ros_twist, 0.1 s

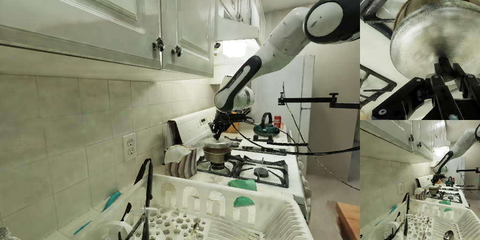R 638 -404 148, 29 -26 -92, 68 74 0, 22. Camera 362 529 401, 47 -87 -17, -88 -48 -2

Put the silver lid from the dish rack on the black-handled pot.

twist: {linear: {x: -0.002, y: 0.006, z: -0.055}, angular: {x: 0.00, y: 0.00, z: 0.00}}
gripper: {position: 0.000}
